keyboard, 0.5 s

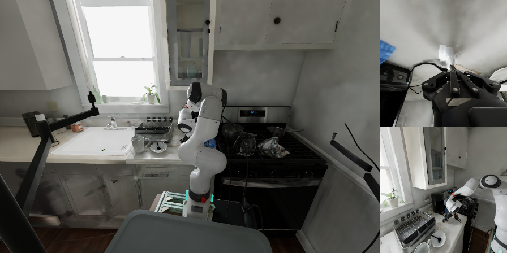R -60 688 1219, -35 81 47, -81 -1 -59, 0. Camera 705, 0 39 92, 100 0 0

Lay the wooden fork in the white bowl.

> d17 s2 e2
